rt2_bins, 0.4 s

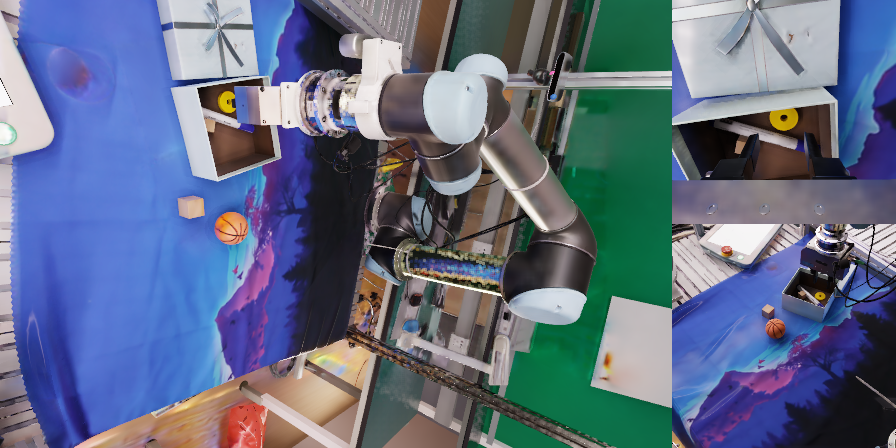R 580 -161 67, 0 -1 -100, -96 -27 0, 42. Camera 991 -52 579, -81 11 -58, -59 -17 79

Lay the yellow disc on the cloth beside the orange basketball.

0 128 127 113 128 128 128 157
